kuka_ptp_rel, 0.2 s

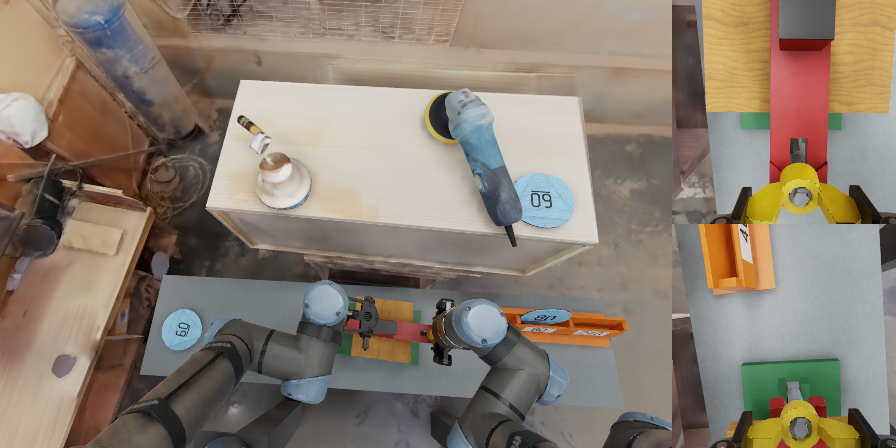R joints -37 -101 -143 -25 90 -211, 317 -126 866, -1 0 -100, -99 10 1, 67. L joints -101 -103 -141 -27 90 -279, 334 127 866, -1 0 -100, -100 5 1, 68. Camera 252 84 1770, 35 5 -94, 6 -100 -3

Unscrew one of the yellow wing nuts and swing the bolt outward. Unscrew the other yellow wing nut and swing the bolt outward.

R: PTP_REL {A1 -1.08, A2 -0.21, A3 -1.00, A4 1.22, A5 -0.01, A6 -0.60}
R: GRIP(27.1)
L: PTP_REL {A1 1.75, A2 -0.13, A3 -1.10, A4 1.58, A5 -0.09, A6 2.00}
L: GRIP(27.5)
